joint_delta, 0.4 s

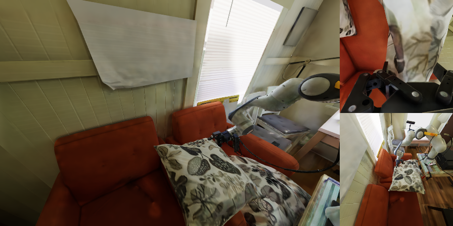R joints -21 57 10 -104 77 112 -58, 586 111 -54, 20 94 -28, 22 23 95, 87. Camera 256 663 548, 73 -45 -52, -50 -86 3

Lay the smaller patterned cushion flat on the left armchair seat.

R501505493501510489492501
